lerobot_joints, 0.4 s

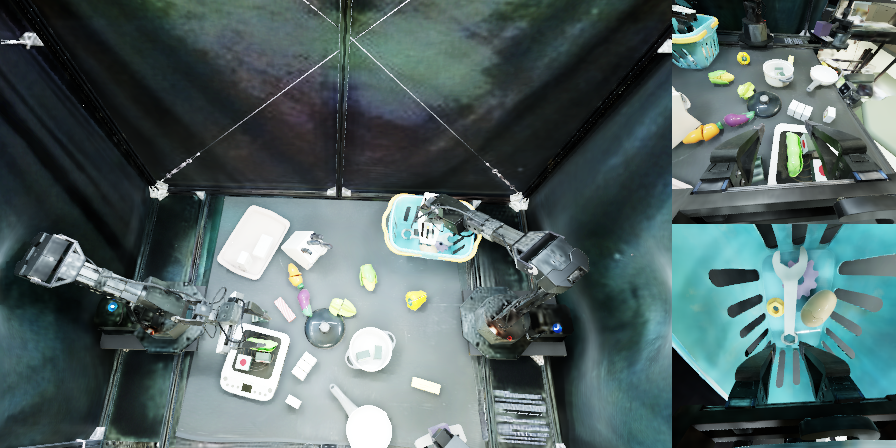R joints -51 1 32 -4 50 141, 274 -252 70, 13 3 -99, -98 16 -12, 33. L joints -15 -33 77 -18 -19 8, -53 180 129, -15 -89 -43, -99 11 10, 60. Camera -242 4 1248, 41 0 -91, 1 -100 1
{"right_j1.pos": -51.1, "right_j2.pos": 1.4, "right_j3.pos": 31.7, "right_j4.pos": -4.0, "right_j5.pos": 49.6, "right_j6.pos": 141.1, "right_grip.pos": 55, "left_j1.pos": -15.5, "left_j2.pos": -33.1, "left_j3.pos": 76.8, "left_j4.pos": -18.1, "left_j5.pos": -18.9, "left_j6.pos": 8.5, "left_grip.pos": 100}

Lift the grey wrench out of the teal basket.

{"right_j1.pos": -50.5, "right_j2.pos": 7.6, "right_j3.pos": 34.4, "right_j4.pos": -6.6, "right_j5.pos": 43.0, "right_j6.pos": 143.7, "right_grip.pos": 53, "left_j1.pos": -15.5, "left_j2.pos": -33.1, "left_j3.pos": 76.8, "left_j4.pos": -18.1, "left_j5.pos": -18.9, "left_j6.pos": 8.5, "left_grip.pos": 100}
